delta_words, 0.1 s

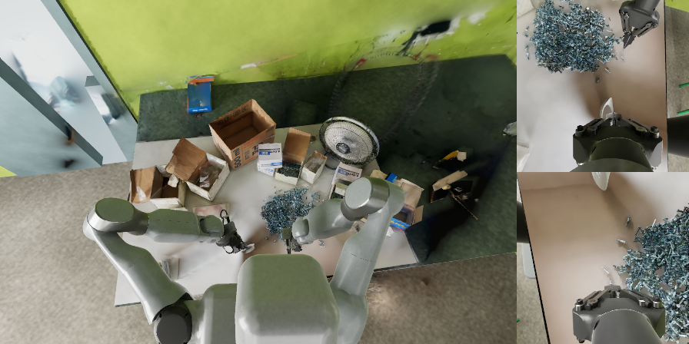R 181 1261 244, -1 100 -1, -1 1 100, 2. L -38 1216 228, 48 88 -4, 30 -21 -93, 1. Camera 1288, 1 89 45, 100 -1 0

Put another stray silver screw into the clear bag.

R left 26 up 21 near 3 tipleft 4 close 2 L right 0 tipaway 0 close 1
